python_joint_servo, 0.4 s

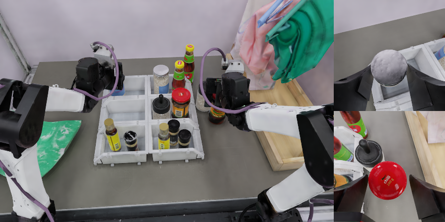R joints 17 82 39 18 21 9, 401 -241 123, 90 -9 -43, -10 -100 0, 85. L joints -18 110 62 34 0 0, 523 142 134, 92 -29 -25, -30 -96 0, 60. Camera -197 -7 765, 64 -4 -76, -6 -100 0
right.servo_j([0.298, 1.436, 0.674, 0.311, 0.372, 0.153])
right.gripper.move(0.085)
left.servo_j([-0.306, 1.921, 1.078, 0.590, -0.004, 0.003])
left.gripper.move(0.060)

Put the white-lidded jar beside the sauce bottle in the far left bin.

right.servo_j([0.298, 1.436, 0.673, 0.312, 0.373, 0.153])
right.gripper.move(0.045)
left.servo_j([-0.306, 1.921, 1.078, 0.591, -0.003, 0.003])
left.gripper.move(0.082)
